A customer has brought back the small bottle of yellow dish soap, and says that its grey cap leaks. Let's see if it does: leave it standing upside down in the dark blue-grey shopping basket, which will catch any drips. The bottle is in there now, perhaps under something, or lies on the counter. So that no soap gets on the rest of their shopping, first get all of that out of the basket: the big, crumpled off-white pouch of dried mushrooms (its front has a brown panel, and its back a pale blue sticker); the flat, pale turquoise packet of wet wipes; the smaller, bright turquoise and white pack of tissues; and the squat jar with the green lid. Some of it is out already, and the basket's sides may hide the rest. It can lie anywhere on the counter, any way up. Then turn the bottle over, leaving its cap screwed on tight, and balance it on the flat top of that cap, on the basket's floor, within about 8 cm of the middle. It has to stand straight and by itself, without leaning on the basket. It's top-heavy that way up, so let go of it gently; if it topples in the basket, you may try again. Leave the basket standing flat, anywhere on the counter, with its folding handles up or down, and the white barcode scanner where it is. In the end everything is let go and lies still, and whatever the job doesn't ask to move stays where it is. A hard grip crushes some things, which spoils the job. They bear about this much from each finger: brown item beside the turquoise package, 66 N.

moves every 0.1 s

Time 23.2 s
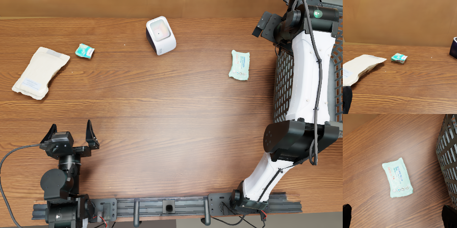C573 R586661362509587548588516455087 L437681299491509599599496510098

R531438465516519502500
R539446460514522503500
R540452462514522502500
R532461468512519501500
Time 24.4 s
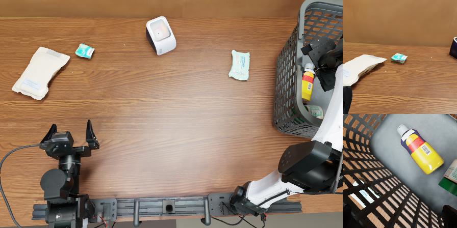C573 R619664338523589539547525415087 L437681299491509599599496510098

R524500474500516501500
R522506475498515502500
R521511476496515503500
R518513479495513503500
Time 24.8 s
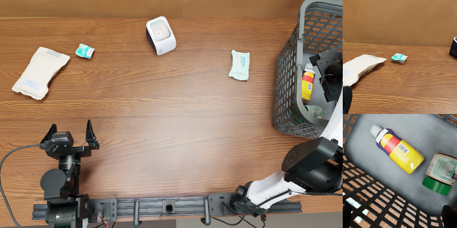C573 R626671331524593529532521408087 L437681299491509599599496510098

R516519480492514503500
R515520480490514504500
R513514483492512502500
R514511486493512502500
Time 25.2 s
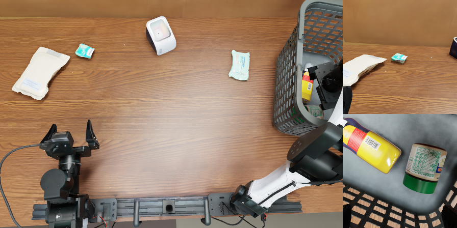C573 R629683326518597514521510403087 L437681299491509599599496510098

R514504489494511500500
R515502491494511500500
R515493497499508497500
R515488498501507496500
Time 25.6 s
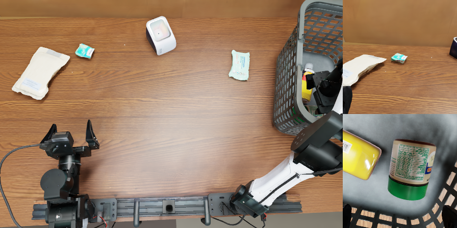C573 R630693321512599499511498401087 L437681299491509599599496510098

R514485498501506496500
R514487498500506497500
R513488499500506496500
R513486500501505496500
